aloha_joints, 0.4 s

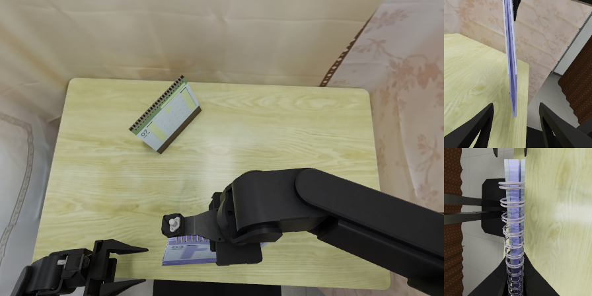R joints -90 25 100 -92 -109 30 73, 357 -18 252, -38 27 -88, 92 9 -37, 11. L joints 2 -39 -15 94 81 -63 -43, 292 150 166, 7 -99 -8, -92 -9 37, 54. Camera 431 -21 671, 22 0 -98, 0 -100 0
[0.031, -0.684, -0.263, 1.647, 1.421, -1.102, -0.755, 0.54, -1.566, 0.442, 1.737, -1.612, -1.904, 0.522, 1.281, 0.11]

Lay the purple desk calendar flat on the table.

[0.034, -0.686, -0.265, 1.644, 1.422, -1.102, -0.755, 0.55, -1.568, 0.436, 1.731, -1.620, -1.899, 0.525, 1.280, 0.00]
